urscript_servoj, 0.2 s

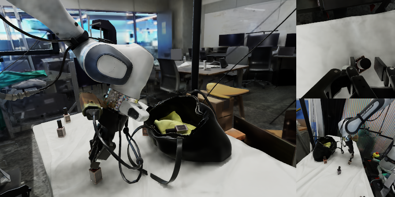R joints -3 15 -2 -126 4 112 1, 409 -23 73, -49 9 -87, 17 99 0, 37. Camera 317 -473 397, 51 80 -32, 83 -55 -4
servoj([-0.0520, 0.2663, -0.0314, -2.2057, 0.0688, 1.9615, 0.0242])
rq_move(147)

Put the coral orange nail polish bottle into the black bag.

servoj([-0.0512, 0.2664, -0.0314, -2.2060, 0.0688, 1.9627, 0.0242])
rq_move(157)
